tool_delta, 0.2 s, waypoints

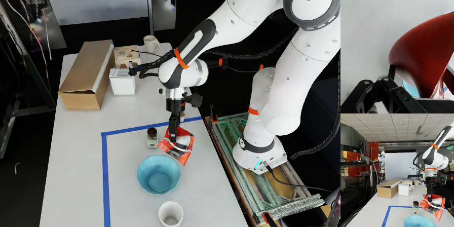R 18 760 555, -3 83 -55, -17 -55 -82, 68. Camera 919, 0 74 67, 100 0 0

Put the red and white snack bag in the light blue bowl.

R463558508520502491499
